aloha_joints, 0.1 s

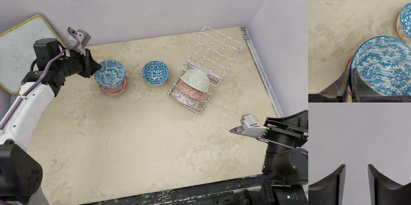R joints -10 29 15 8 25 -106, 234 -451 234, 81 -58 -10, 26 20 94, 31. L joints -7 126 106 -16 31 10, 570 150 133, 60 -61 -52, -62 -76 17, 3. Camera 143 -16 738, 36 -4 -93, -15 -99 -1
[-0.124, 2.202, 1.844, -0.283, 0.549, 0.178, 0.04, -0.182, 0.506, 0.269, 0.139, 0.433, -1.844, 0.36]

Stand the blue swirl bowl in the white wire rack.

[-0.129, 2.147, 1.951, -0.423, 0.553, 0.176, 0.00, -0.182, 0.506, 0.269, 0.139, 0.433, -1.844, 0.37]
